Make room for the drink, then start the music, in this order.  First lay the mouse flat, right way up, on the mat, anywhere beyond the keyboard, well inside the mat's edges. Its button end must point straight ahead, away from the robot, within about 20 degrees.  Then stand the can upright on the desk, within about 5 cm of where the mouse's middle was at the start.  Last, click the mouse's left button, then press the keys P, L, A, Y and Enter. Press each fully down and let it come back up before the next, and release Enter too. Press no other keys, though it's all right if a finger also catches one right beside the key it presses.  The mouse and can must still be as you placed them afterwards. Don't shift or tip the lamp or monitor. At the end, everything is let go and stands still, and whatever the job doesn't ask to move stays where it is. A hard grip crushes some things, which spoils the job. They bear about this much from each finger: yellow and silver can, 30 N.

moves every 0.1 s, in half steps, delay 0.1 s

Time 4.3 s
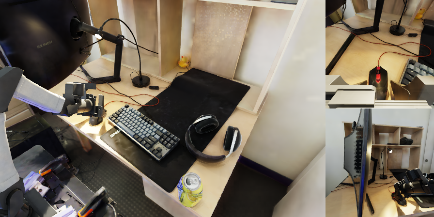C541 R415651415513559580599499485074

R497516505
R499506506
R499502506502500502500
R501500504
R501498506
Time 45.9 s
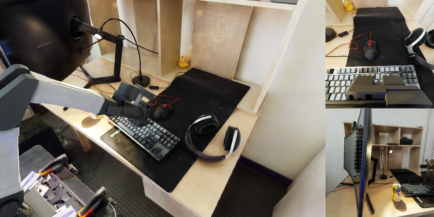C541 R480642386550569552571501430000

hold
hold
hold
hold
hold
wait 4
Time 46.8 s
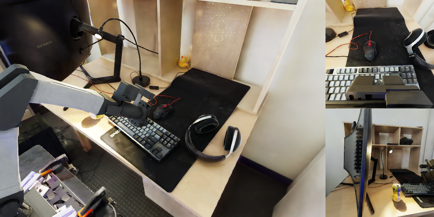C541 R479643386551569551571500430000

hold
R502508498498500502500
R503516495496500503500
R503526493495500505500
R500536492493500507500
R498546492491500508500
R498554490492500510500
R496562489490500510500
R496562489490500512500
R496556489490500510500
R498552490492500510500
R498542490493500507500
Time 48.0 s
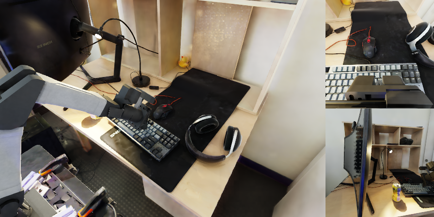C541 R479647386549572549571500430000

R498540490493500507500
R498540492493500507500
R498540492493500507500
R498538492493500507500
R498538492493500507500
R498532492495500507500
R499532494495500507500
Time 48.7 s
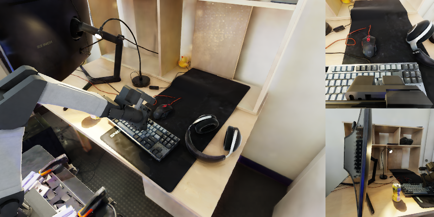C541 R479648385549572549571500430000

R502498500500500500500
R507464505505500495500
R511436506510500490500
R514408510515500485500
R514396510517500484500
R512402508515500485500
R495446505505498495500
R476486503496496503500
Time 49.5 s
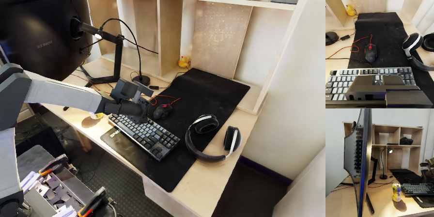C541 R480638387552567553571500430000

R465510501492494510500
R458522506490492510500
R468528504490494510500
R480534502492496510500
R489540496492498510500
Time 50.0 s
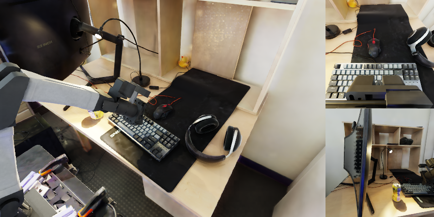C541 R474641386547573550573500432000

R491538496491498508500
R493534497493498507500
R493530497493498507500
R493530497493498507500
R493530497495498505500
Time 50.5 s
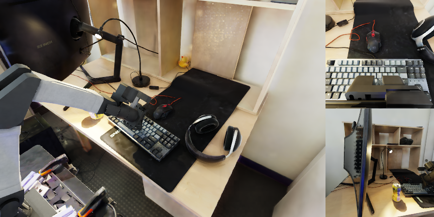C541 R473648385544577547573500432000

R494526499495498505500
R494522499495498505500
R494522499495498505500
R494522499495498505500
R494522499495498505500
R494522499495498505500
R494522499497498505500
R494522499497498505500
R498494502500500500500
R503466507505500495500
R506440511511500492500
R509414515516498487500
R509402515517498484500
R509400515517498484500
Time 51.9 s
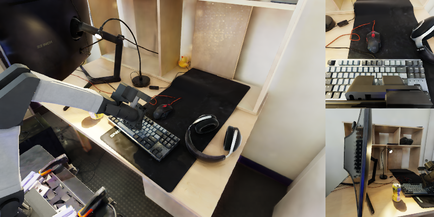C541 R473646385544576548574500432000

R492424530514494487500
R474446544512488489500
R437456577513478491500
R414456602514470489500
R393468610515466491500
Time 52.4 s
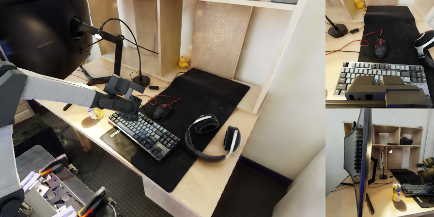C541 R467640393544571555579500438000

R386484607513466493500
R407506577506472497500
R428530550498480502500
R464536523494490503500
R488530511496496503500
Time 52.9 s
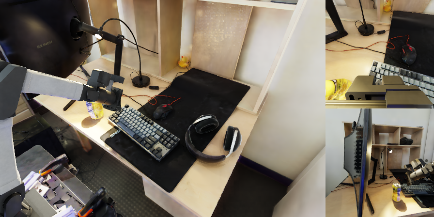C541 R446642410532569565590500456000

R500518508498500502500
R501514506
R499514506500500502500
R499514504498500502500
R498520502
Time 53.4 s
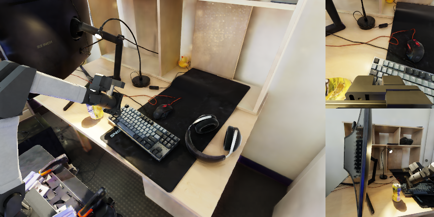C541 R445648410530572563590500457000

R498524500496500503500
R498522500
R498522500
R498522500
R498522500
R498522500
R498522500
R498522500
R498522500
R502490508504500499500
R503456514509500496500
R505422517517500493500
R508388521524500489500
R508374523528500488500
R506376521528500488500
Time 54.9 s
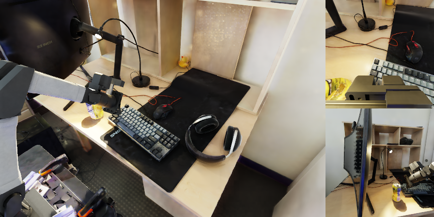C541 R445644410531570565590500457000

R527412503519506492500
R548444487513510495500
R584474459506520497500
R618492435502530500500
R611512432498530502500
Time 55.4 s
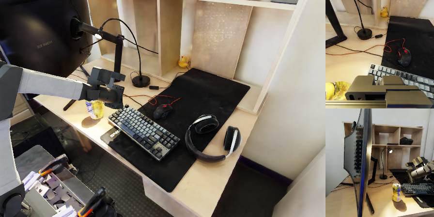C541 R453637408537565567588500452000

R586532439493524505500
R544544463491512508500
R517542482493506507500
R505528495495502505500
R504520497
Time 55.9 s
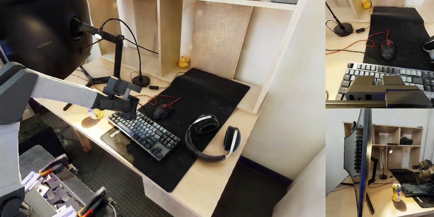C541 R466645398542570557581500441000

R504518497496500503500
R504518497496500503500
R502520498497500505500
R501522496
R501522496
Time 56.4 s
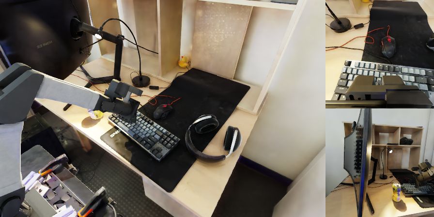C541 R465648397541572556581500441000

R501522496
R501522496
R501522496
R501522496
R501522496
R501522496
R501522496
R504490501502502500500
R509460506507502495500
R512426510514502489500
R515394513520502486500
R515382513524500485500
R514384511522500486500
R525416493516506489500
R538442476509510494500
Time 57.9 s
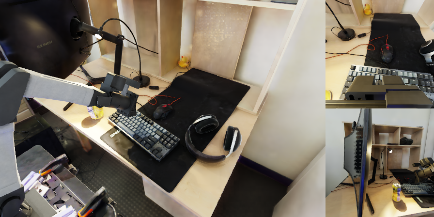C541 R466638399545566561581500441000

R564458443506520497500
R587460414504528499500
R596474398500532500500
R589488393499532504500
R565504412497524505500
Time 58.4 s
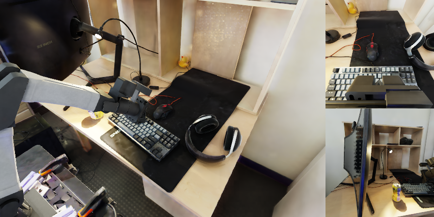C541 R479639385552569551571500429000

R546520430495518507500
R521530461494510509500
R504540479494504509500
R500534490495502507500
R503522493497502505500
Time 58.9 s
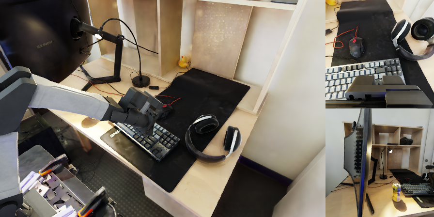C541 R486645374552574542563500423000

R502520491497502505500
R503522493497502505500
R503520493497502505500
R500524492497502505500
R501522494497502505500
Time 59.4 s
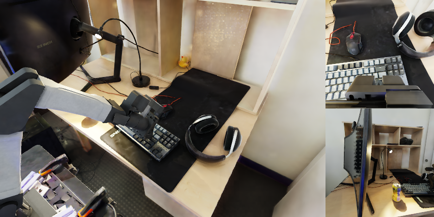C541 R485649373550576541563500423000

R501522494497502505500
R501522494497502505500
R501522494497502505500
R501522494497502505500
R501522494497502505500
R501522494497502505500
R501522494497502505500
R505500495500502502500
R510476498504502497500
R515442503510502490500
R518408507515502483500
R520388506517502481514
R518378507518502478505
R506394497517502481507
R493414487513502485500
R474422470512502488526
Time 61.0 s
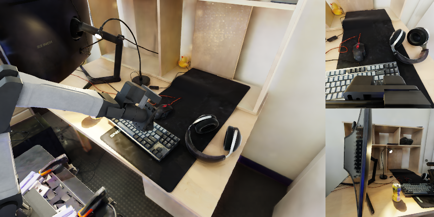C541 R486636374556569546563500423006

R460422461511502486518
R448412451515502483533
R443402446517502481522
R448408451517502481528
R455420458515502483512
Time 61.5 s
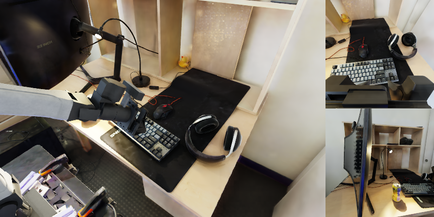C541 R476624366561562550563500423059

R467446468510502490512
R477462474507502493500
R486476482505502495500
R491484485
R496486489
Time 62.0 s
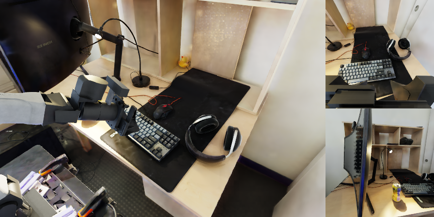C541 R471616362564556552563500423074

R496484491
R498480492
R498480492
R498482492
R501492494
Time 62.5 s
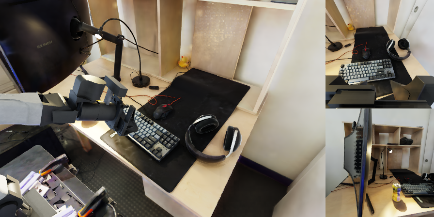C541 R470615361565555553563500423074

R501500496
R500504498
hold
hold
hold
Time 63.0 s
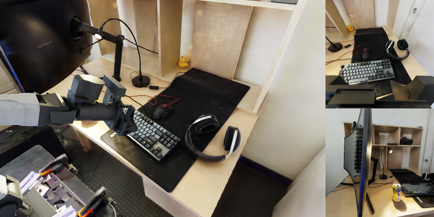C541 R470614360566554553563500422074

hold
hold
hold
hold
hold
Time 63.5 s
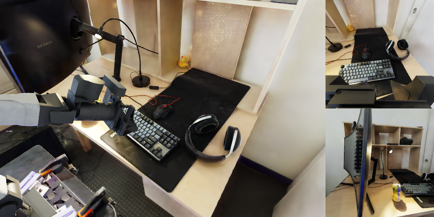C541 R470614360566554553563500422074

hold
hold
hold
hold
hold
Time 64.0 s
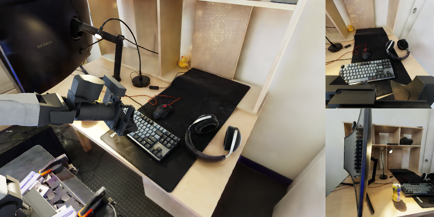C541 R470614360566554553563500422074

done
